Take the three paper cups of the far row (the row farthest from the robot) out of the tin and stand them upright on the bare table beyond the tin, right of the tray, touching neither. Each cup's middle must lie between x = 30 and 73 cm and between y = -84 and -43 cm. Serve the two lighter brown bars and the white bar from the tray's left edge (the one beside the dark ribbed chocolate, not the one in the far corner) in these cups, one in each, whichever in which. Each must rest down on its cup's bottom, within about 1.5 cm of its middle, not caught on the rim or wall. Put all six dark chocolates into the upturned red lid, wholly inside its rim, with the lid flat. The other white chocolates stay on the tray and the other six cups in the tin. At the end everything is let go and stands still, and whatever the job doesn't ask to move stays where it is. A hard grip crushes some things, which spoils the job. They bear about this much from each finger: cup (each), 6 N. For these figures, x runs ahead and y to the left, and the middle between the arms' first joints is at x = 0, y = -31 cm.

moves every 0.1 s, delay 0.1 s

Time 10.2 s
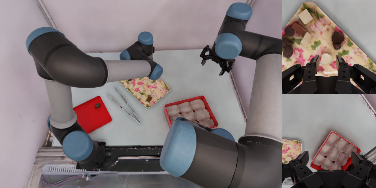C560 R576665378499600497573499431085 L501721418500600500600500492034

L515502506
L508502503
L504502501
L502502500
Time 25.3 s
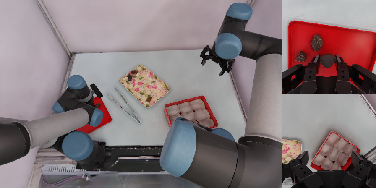C560 R576665378499600497573499431085 L417734361500600500561500421030

L499502501500500500514
L499501501500500500513
L500500501500500500513
L500500500500500500513
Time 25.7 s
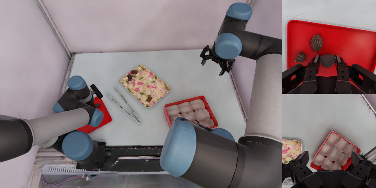C560 R576665378499600497573499431085 L417735361500600500561500421030

L500499500500500500513
hold
hold
hold
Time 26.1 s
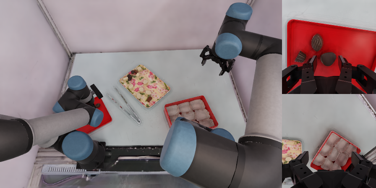C560 R576665378499600497573499431085 L417735361500600500561500421043

L501491501
L501482501
L503467504
L505455506
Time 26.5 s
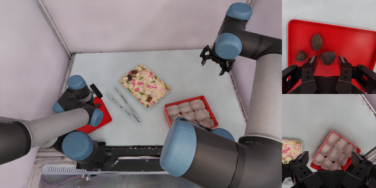C560 R576665378499600497573499431085 L417731361500600500561500421043

L515459518500500500493
L524468528500501500493
L539479546500501500493
L552488562
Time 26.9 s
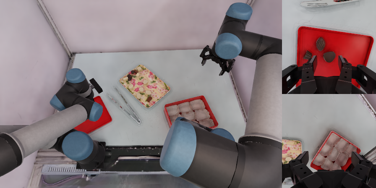C560 R576665378499600497573499431085 L421723366500600500561500421040

L561495573500502500500
L568498581
L571501584500503500500
L573502586500503500500
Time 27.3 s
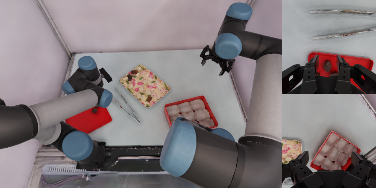C560 R576665378499600497573499431085 L435721383500600499560500420036

L574502587500503500500
L574502587500503500500
L574502587
L574502587500503500500
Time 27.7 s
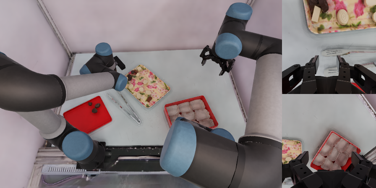C560 R576665378499600497573499431085 L452721405500600500558500419036

L571503583
L568503580
L556503565
L545503551
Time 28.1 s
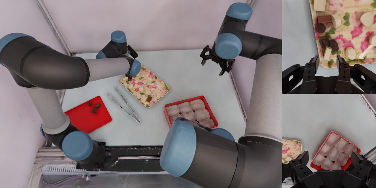C560 R576665378499600497573499431085 L468721425500600500557500418036

L530503533
L518503520
L510503510
L506503505
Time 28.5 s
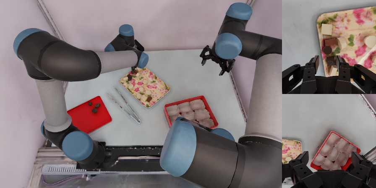C560 R576665378499600497573499431085 L474721433500600500556500417036

L504502502
L503502501
L502502500
hold
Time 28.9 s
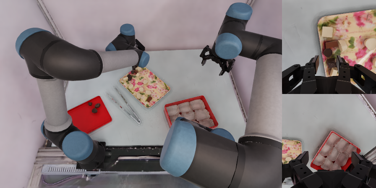C560 R576665378499600497573499431085 L475721433500600500556500417036

hold
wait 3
L499507500
L499514500
L499524500
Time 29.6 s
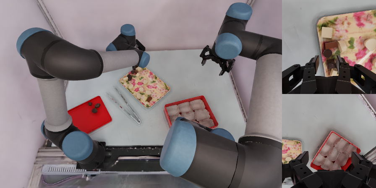C560 R576665378499600497573499431085 L475722433500600500556500417036

L499533499
L499532499
L499528499
L499520499
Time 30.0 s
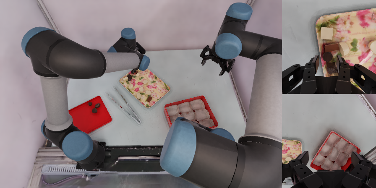C560 R576665378499600497573499431085 L475729433500600500556500417036

L499513499
L499508499
L499505499
L499503499500499500464
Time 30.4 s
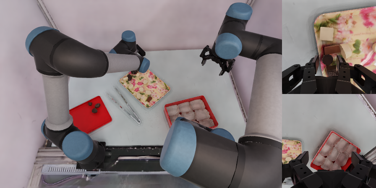C560 R576665378499600497573499431085 L475732433500600500556500417036

L499501499500499500464
L499499500500499500464
hold
L500498500500500500471
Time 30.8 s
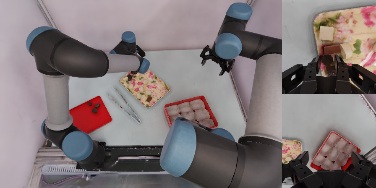C560 R576665378499600497573499431085 L475733433500600500557500418022

L500498500500500500478
L500498500500500500478
L500498500500500500478
hold
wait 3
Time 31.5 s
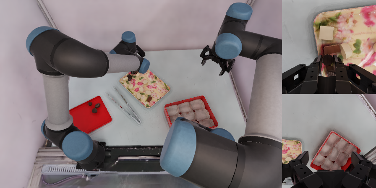C560 R576665378499600497573499431085 L475733433499600499557500418022

L501499501
L501499501
hold
L500490501
L500481501
L500464501
L500450500
L494454495500501500490
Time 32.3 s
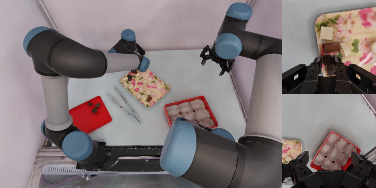C560 R576665378499600497573499431085 L475725433500600500557500418022

L489462490500503500490
L472475475500507500490
L457486462500511500490
L440494447500516500490
